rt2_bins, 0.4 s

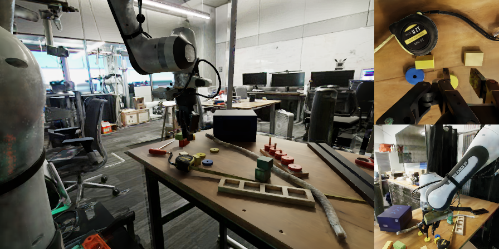R 479 208 88, 1 0 -100, 23 97 1, 29. Camera 46 -297 280, 64 74 -22, 75 -66 -3

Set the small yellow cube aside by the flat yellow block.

0 125 107 107 127 129 136 88
